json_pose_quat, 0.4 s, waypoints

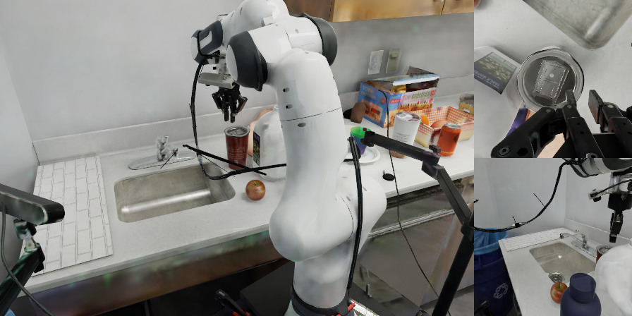R 635 -205 182, 0 0 -100, 93 38 0, 22. Camera -328 443 675, 71 -50 -49, -58 -82 -1
{"arm": {"position": [0.635, -0.205, 0.182], "rotation": [0.002, -0.558, -0.830, 0.000], "gripper": 0.022}}

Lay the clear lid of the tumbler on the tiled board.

{"arm": {"position": [0.639, -0.208, 0.169], "rotation": [0.003, -0.691, -0.722, -0.002]}}
